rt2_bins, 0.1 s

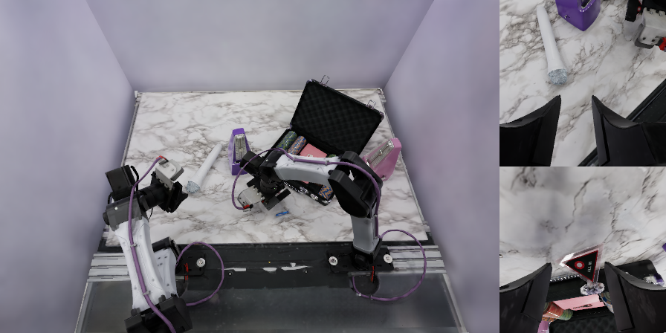R 257 -42 23, 9 -1 -100, 80 60 7, 69. L 185 263 179, 63 -57 -53, -67 -74 0, 39. Camera -171 60 941, 50 -1 -87, -2 -100 0

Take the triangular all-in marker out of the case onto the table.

0 128 128 127 128 128 128 47 128 128 128 128 128 128 134
